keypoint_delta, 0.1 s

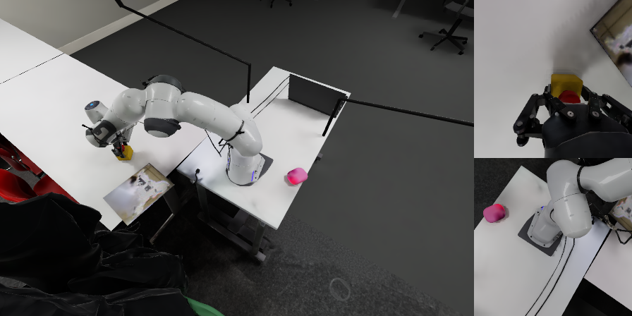R -628 1029 796, 2 100 1, 4 1 -100, 71. Camera 1052, 0 81 59, 100 0 0

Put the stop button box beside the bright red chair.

R498502515497501459492500540
